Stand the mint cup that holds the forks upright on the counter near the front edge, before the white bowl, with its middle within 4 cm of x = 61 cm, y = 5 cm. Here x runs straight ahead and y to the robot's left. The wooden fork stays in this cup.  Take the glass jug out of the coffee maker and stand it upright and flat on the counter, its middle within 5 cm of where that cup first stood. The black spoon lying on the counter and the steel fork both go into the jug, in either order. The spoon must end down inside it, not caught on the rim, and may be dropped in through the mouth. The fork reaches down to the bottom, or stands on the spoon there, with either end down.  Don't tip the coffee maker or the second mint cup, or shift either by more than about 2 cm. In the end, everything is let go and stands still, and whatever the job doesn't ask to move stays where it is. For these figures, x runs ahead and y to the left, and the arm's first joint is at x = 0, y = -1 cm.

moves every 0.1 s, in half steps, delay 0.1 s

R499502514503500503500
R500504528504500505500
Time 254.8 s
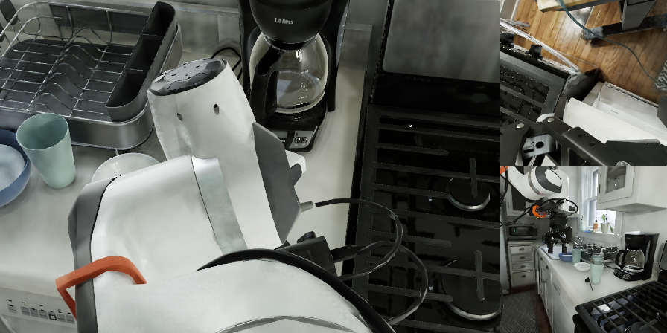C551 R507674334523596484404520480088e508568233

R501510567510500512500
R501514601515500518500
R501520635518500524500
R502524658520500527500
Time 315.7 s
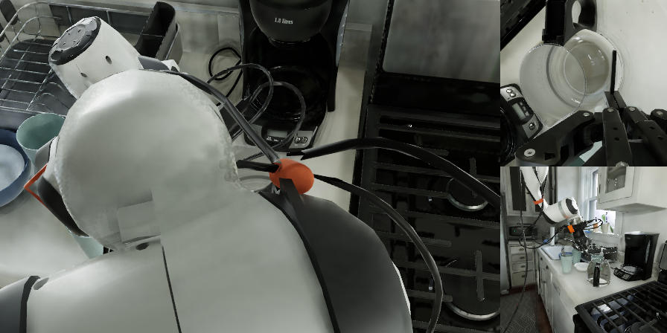C551 R488681394538592508431534436003e492574284

R612434531448524476497
R600476539454522479497
R570534540467516483497
R545572538478510487497
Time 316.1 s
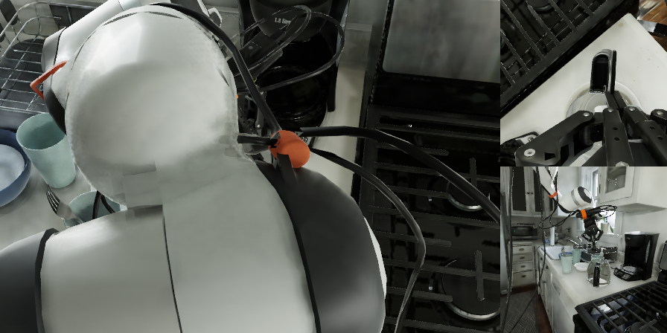C551 R503673396546587482427525436003e490580293

R521582535487506490497
R510576528494504492497
R505550525498504494497
R506530523
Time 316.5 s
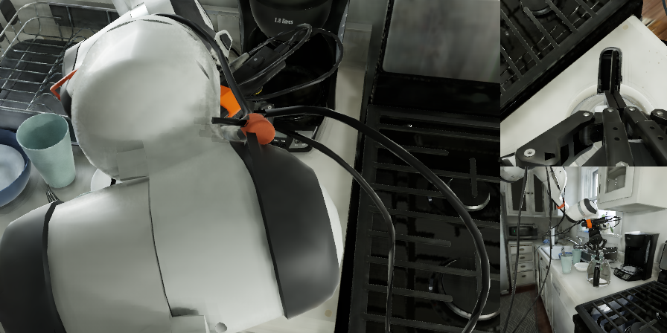C551 R504686399549584475428523435003e487588303

R507510520
R508500516504504499497
R510496512506504500519
R511494509506504500519
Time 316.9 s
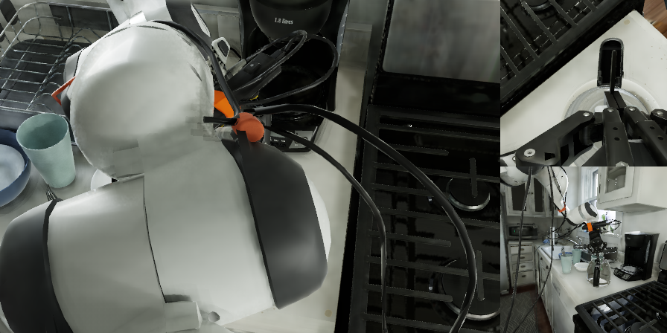C551 R504688400549584475428523435004e486590305

R512496508504504499517
R512496508504504499508
R511496507
R507498505
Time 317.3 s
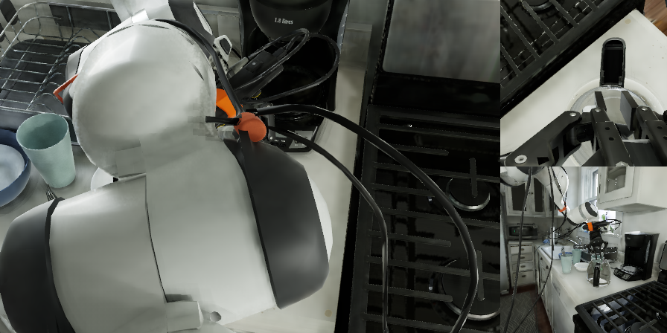C551 R505688401549584475427523436022e486590305

hold
hold
hold
hold
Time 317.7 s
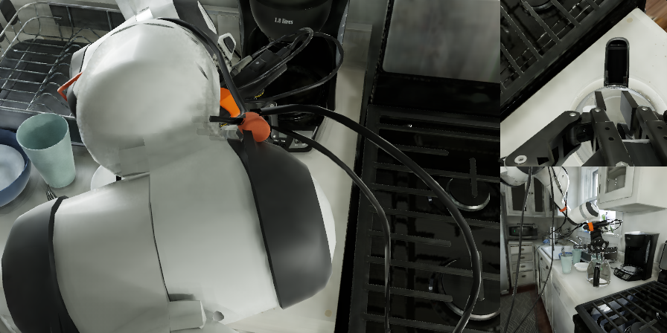C551 R505688401548584476426524437022e486590306

hold
R504498499
R504498499
R504498499
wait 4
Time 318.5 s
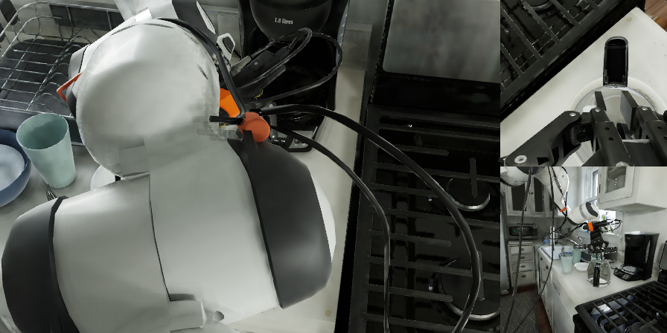C551 R505688401549584476426524437022e486590306

hold
hold
R496488501
R490476503
R470448504505504503500
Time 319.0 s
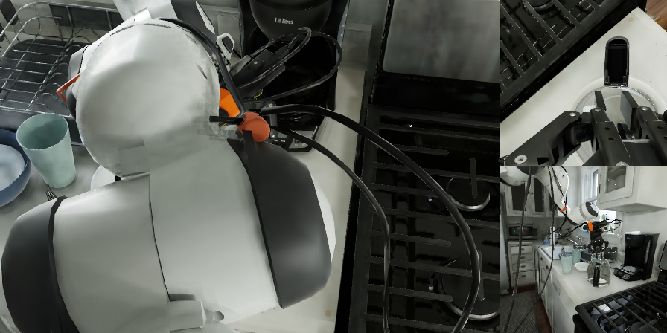C551 R505687402549584476427525437022e486590305

R450422503509506505500
R417404494522516513500
R388396482532524520500
R358414465542532528500
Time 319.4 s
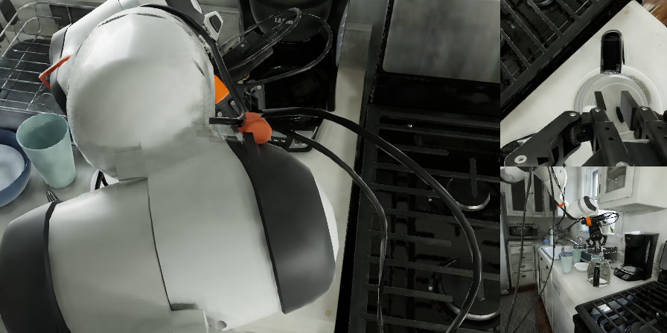C551 R496676404545588483423529443022e487586300

R342436452547536534500
R330470444551538539505
R328494438552538537500
R330512434551538539507
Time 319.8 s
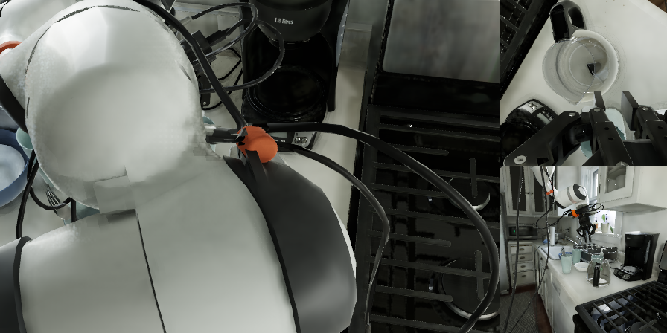C551 R471666402530595503411529465027e488578288

R331520433551538539500
R337526433549538537500
R342530436548536535500
R359534443543532529500
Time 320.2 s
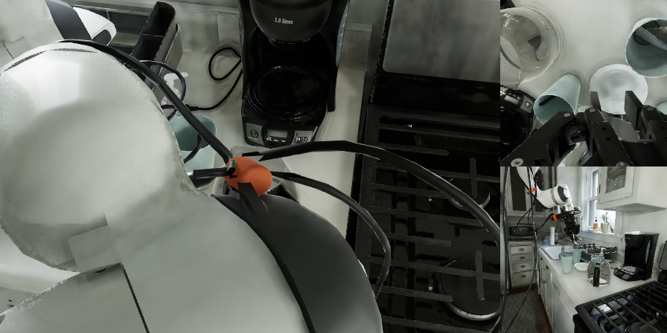C551 R444668395515596525402518489030e489573278

R370536450540530526500
R407530463529524520500
R434524474521518516500
R471514488511512509500
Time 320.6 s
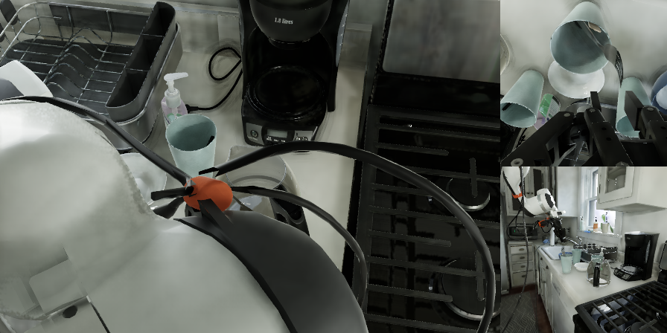C551 R424673388509591541400508503030e488571274

R494506500505508506500
R505504503
R508502504
R509504505
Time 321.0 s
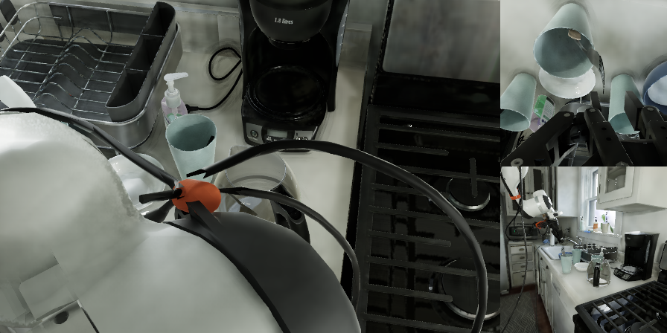C551 R422673387507590543400505506030e487571274

R511504504
R510504502
R507504502
hold
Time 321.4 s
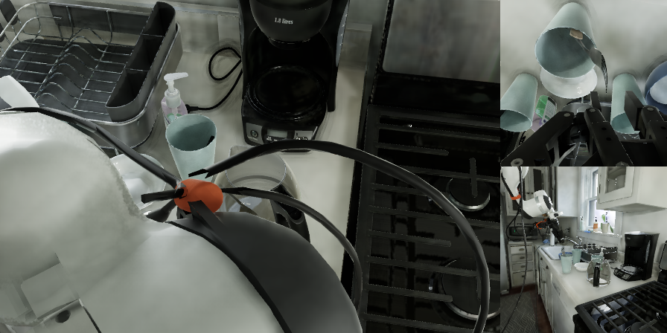C551 R424674388508590543400505507030e487571274

hold
hold
hold
hold
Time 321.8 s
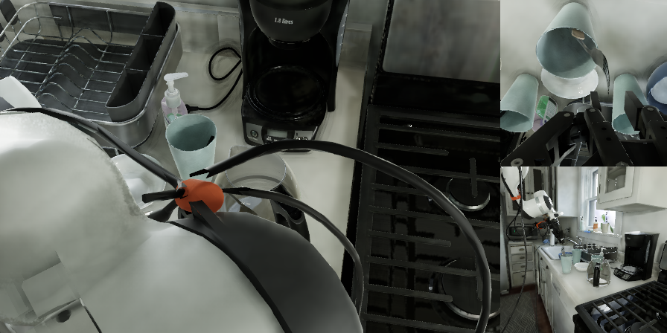C551 R424674388507590543400505507030e487571274

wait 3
R501504502500498500500
R501512504
R501528507500492500500
R502542512500488500500
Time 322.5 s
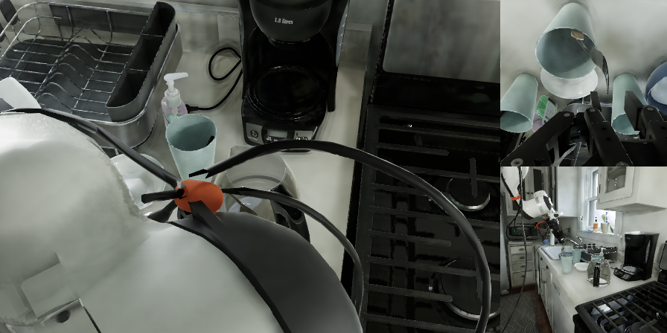C551 R424675388507590543400505506030e487572274

R503556513500486500500
R503566516499484498500
R503560516499486498500
R502552514499490498500
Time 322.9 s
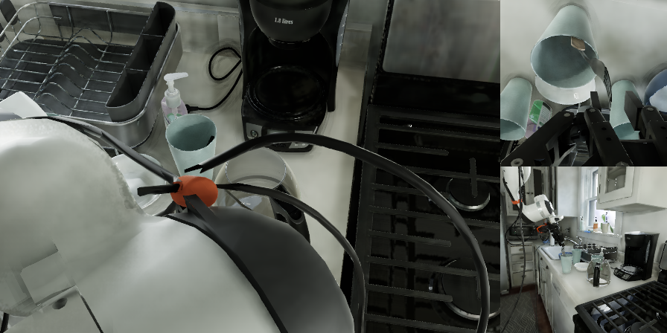C551 R424682388504590544400504502030e486572276

R500538513499492498500
R499526511499494498500
R499516511
R499510511
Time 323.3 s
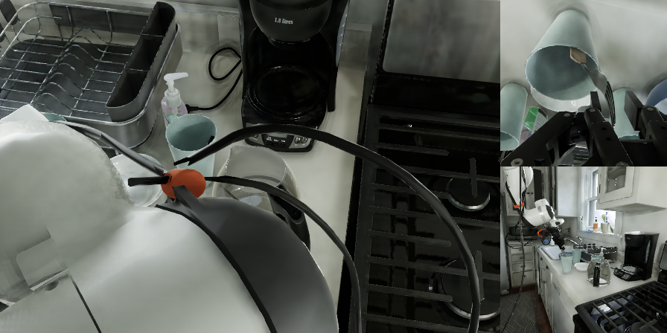C551 R424687388504590543400504500030e485574278

R502506512502496499470
R502506512502496499470
R501506510500496500473
R501504507500498500483
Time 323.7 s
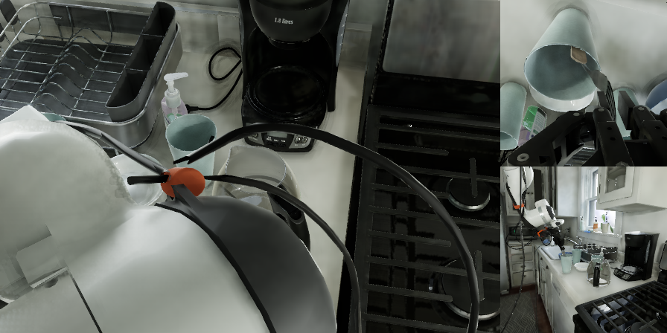C551 R424687389503590544400504499007e484574279

R498502504500498500493
R497502503
R496502501
R496502501
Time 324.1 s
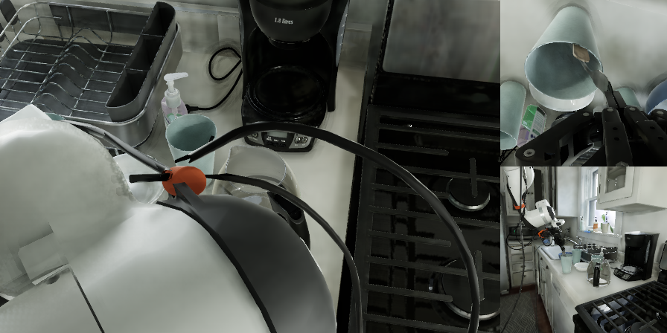C551 R424687390503590544400504498004e484574279

hold
hold
hold
hold
